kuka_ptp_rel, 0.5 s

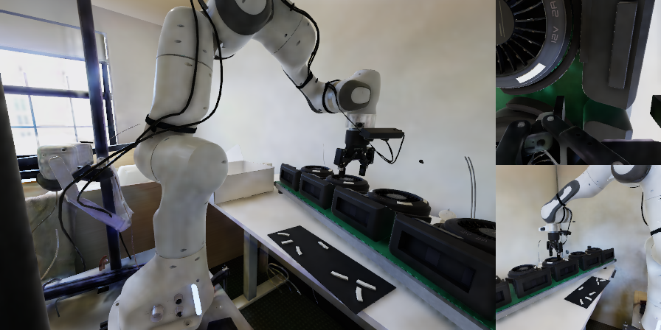R joints 20 9 -24 -113 8 123 -84, 592 -17 206, 2 4 -100, -97 22 -1, 85. Camera -75 -438 381, 48 85 -20, 87 -49 1

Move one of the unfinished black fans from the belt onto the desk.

PTP_REL {A1 5.06, A2 5.27, A3 5.23, A4 7.18, A5 0.62, A6 -1.73, A7 10.60}
GRIP(85.2)
